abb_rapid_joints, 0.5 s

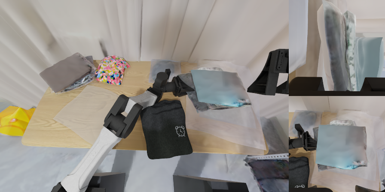R joints 0 78 97 -68 0 0, 303 -290 302, 65 1 -76, 0 -100 0, 73. L joints -33 169 128 36 47 -87, 473 -199 49, 18 -98 -5, 1 -5 100, 18. Camera 98 46 571, 54 2 -84, 4 -100 0
T_ROB_R: MoveAbsJ [-0.3,78.2,97.1,-68.5,-0.3,-0.2], vmax, fine, tool0;
T_ROB_R: g_MoveTo 73.5;
T_ROB_L: MoveAbsJ [-32.8,168.6,128.3,36.1,46.6,-87.1], vmax, fine, tool0;
T_ROB_L: g_MoveTo 18.2;

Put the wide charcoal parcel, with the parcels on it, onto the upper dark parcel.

T_ROB_L: MoveAbsJ [-32.8,166.6,126.6,42.1,46.7,-92.5], vmax, fine, tool0;
T_ROB_L: g_MoveTo 0.0;
